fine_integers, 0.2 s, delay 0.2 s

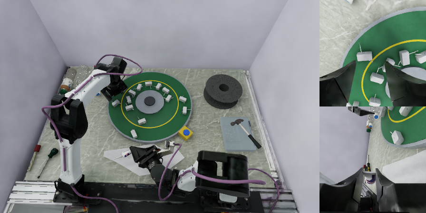R 169 71 115, 85 53 -9, 12 -35 -93, 26. L 463 207 95, 37 32 -87, 71 -71 4, 63. Camera -104 -44 867, 54 2 -84, 3 -100 0
16876,7113,11517,-16813,5639,-10278,2597,46259,20670,9457,-26704,-11241,-7184,6283

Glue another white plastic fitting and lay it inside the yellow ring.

16895,7103,11531,-16812,5642,-10281,2022,46834,21069,8868,-26659,-11623,-7455,6382
